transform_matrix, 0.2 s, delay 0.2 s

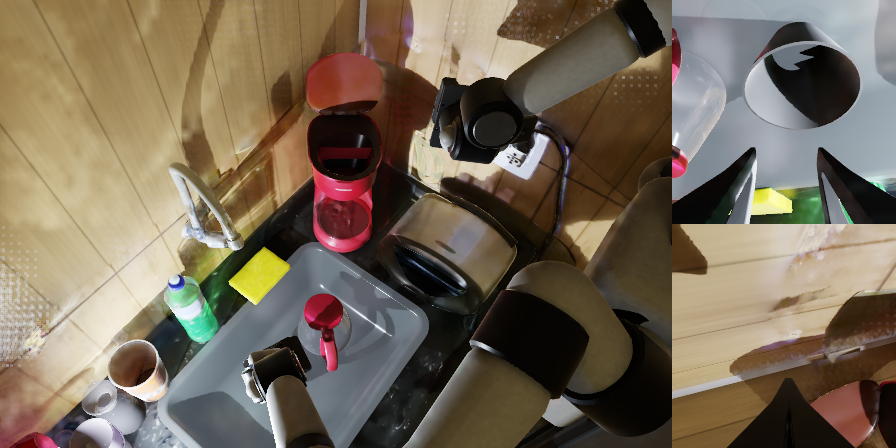R 353 -156 519, 55 -80 -25, -7 25 -96, 0. L 396 271 134, 37 -16 -91, 39 92 -1, 38. Camera 114 440 1064, 35 -43 -83, -78 -62 0
right matrix: -0.833 -0.070 0.548 0.353 -0.546 0.253 -0.798 -0.156 -0.083 -0.965 -0.249 0.519; gripper: 0.000
left matrix: -0.845 0.385 0.372 0.396 0.348 0.923 -0.164 0.271 -0.406 -0.009 -0.914 0.134; gripper: 0.038

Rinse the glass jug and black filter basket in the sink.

right matrix: -0.833 -0.071 0.549 0.353 -0.548 0.252 -0.798 -0.156 -0.081 -0.965 -0.249 0.519
left matrix: -0.860 0.380 0.341 0.389 0.354 0.925 -0.138 0.289 -0.368 0.003 -0.930 0.121; gripper: 0.039
